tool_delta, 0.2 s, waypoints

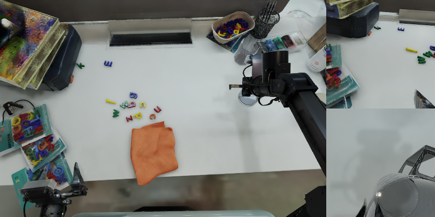R 292 640 336, 0 89 46, 100 1 -1, 9. L -300 638 64, -9 20 98, 99 -3 10, 88. Camera 755, 0 93 37, 100 0 0

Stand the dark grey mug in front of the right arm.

R489476493500500498491 L500500500
